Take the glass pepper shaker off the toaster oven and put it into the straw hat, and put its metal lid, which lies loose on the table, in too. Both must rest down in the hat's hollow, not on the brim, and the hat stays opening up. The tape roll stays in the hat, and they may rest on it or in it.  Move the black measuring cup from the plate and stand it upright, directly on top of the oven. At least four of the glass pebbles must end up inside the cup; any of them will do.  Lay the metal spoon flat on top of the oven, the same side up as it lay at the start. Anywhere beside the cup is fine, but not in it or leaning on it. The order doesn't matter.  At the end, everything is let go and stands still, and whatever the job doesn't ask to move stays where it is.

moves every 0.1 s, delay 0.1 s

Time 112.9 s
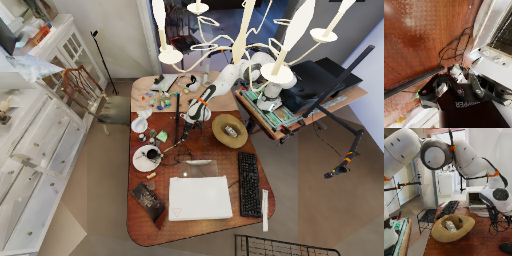C557 R481779397463572442510441420044e586663465

hold
hold
hold
hold
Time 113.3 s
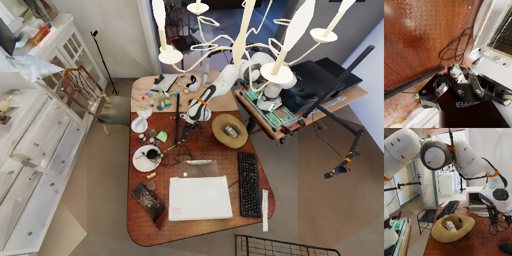C557 R481780397463572442510441420044e586664465

hold
R500503498
R499507496
R499507493
R498507490
R498505487
R498503485
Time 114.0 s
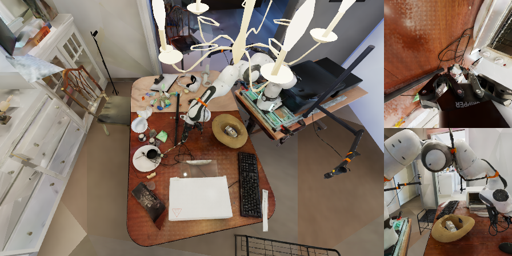C557 R481781395464572441510440421044e586665465

R498502484
R497502484
R497503485
R496504486
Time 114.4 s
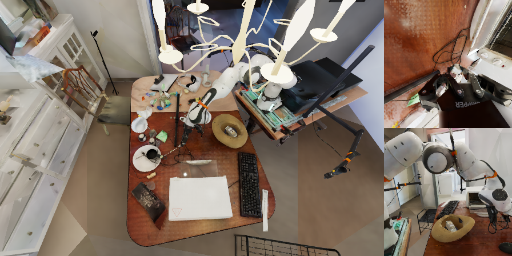C557 R481781390464572440510439421044e586667462

R495505487
R494505487503501501490
R493504487503501501490
R492504487
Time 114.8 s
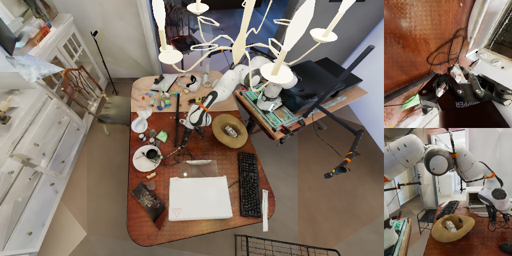C557 R481782385465572440510439421044e586669459

R492503486
R491503486
R492503488
R493503490
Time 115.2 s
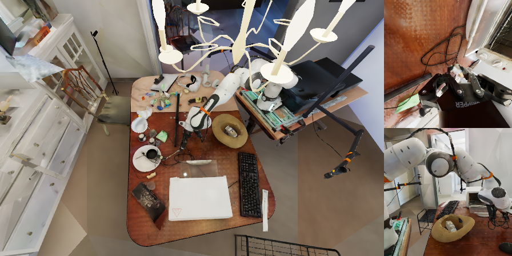C557 R479782380464572441510440420044e587672455

R496503495502500502490
R498503500503500503490
R500503503504500504490
R501503505505499504490
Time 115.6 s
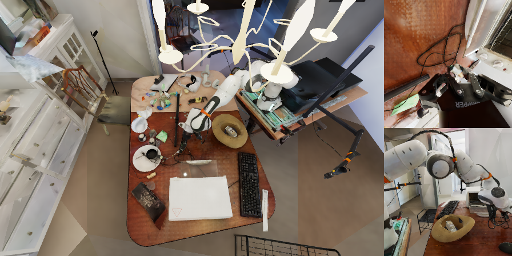C557 R478783379463573442510441420044e588674453

R502503505506499505490
R504504505506499505490
R504504505507498505490
R505504504507498505490
